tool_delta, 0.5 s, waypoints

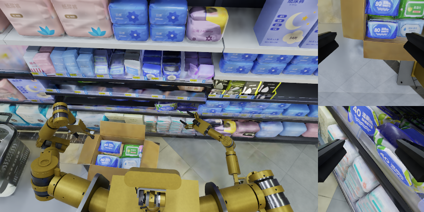R 185 1224 725, -61 38 70, 62 -33 72, 72. L -485 1134 513, 0 100 2, 100 0 -6, 91. Camera 1728, 0 83 56, 100 0 0

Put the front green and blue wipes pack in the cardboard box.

R450578473493479404502 L500500500
